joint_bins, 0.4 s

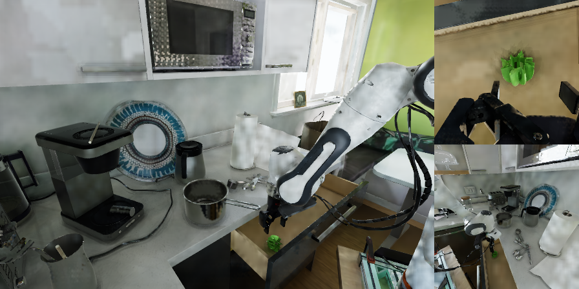R joints -27 3 7 -151 -3 155 20, 398 -153 -62, -1 -2 -100, 63 78 -2, 77. Camera 327 536 547, 40 -85 -36, -91 -42 0

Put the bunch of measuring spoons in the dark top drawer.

127 100 122 148 132 80 128 211
